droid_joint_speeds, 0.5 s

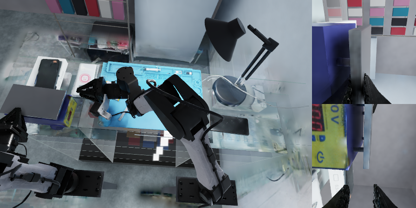R joints 44 134 68 59 -51 -95, 297 238 96, -8 99 -10, 1 10 100, 28. L joints 79 92 8 54 69 -61, 203 425 98, 98 12 -16, 16 0 99, 12. Camera -9 2 714, 42 -5 -91, 6 -100 8

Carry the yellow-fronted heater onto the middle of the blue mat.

[0.09, 0.00, 0.00, 0.00, 0.16, 0.03, 0.70, 0.00, 0.01, 0.00, 0.02, 0.00, -0.01, 1.00]
